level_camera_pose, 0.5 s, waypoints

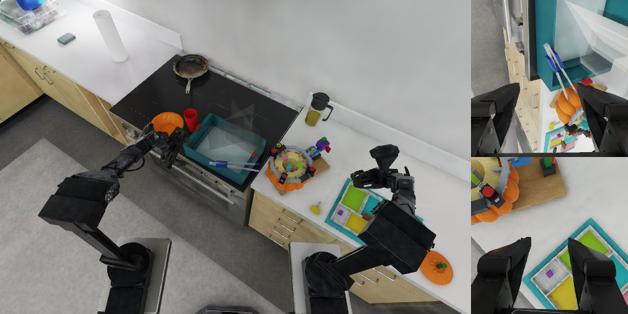R 456 823 418, -13 79 60, 98 1 20, 41. L -171 828 505, 37 87 32, 43 -46 78, 66. Camera 1082, 1 86 51, 100 -1 0
R614706354487579560598501520041 L457707376537587532543454578066

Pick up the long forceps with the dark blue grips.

R614705355487578561598500520040 L470723385560580501515487598059
